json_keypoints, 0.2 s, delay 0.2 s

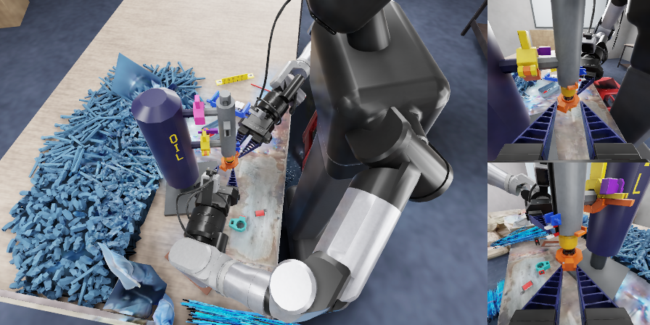R 274 -21 165, 63 76 -18, 77 -64 1, 24. L 311 62 205, -25 -96 -13, -97 25 1, 43. Camera 278 469 887, -3 -53 -85, -100 5 0
{"right": {"points": [198.9, -112.5, 186.5, 257.2, -7.5, 165.1, 291.1, -35.5, 165.3]}, "left": {"points": [341.3, 177.0, 220.6, 280.6, 69.8, 205.3, 341.7, 54.0, 204.5]}}

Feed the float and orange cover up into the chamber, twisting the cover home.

{"right": {"points": [198.8, -112.5, 186.5, 266.4, -15.1, 165.1, 281.8, -27.8, 165.3]}, "left": {"points": [343.6, 183.4, 221.9, 283.3, 76.1, 206.6, 344.4, 60.3, 206.4]}}
